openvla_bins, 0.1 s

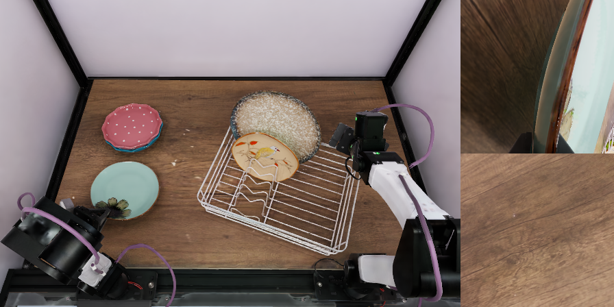R 353 -39 945, 22 -26 94, 90 42 -10, 88. L -354 168 952, 40 -30 87, 29 -85 -43, 7. Camera 935, -1 -54 -84

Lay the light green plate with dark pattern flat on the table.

128 128 128 128 128 128 255 128 130 131 127 128 126 0
